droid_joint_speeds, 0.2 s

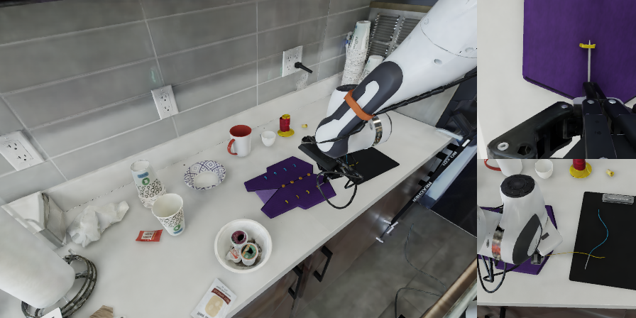R joints 15 24 -17 -134 14 156 77, 511 -32 20, -1 0 -100, 100 -2 -1, 2. Camera 159 500 631, 67 -35 -65, -51 -86 -6

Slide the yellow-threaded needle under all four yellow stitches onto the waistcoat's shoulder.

[0.06, -0.01, -0.01, -0.01, -0.01, 0.00, 0.06, 1.00]
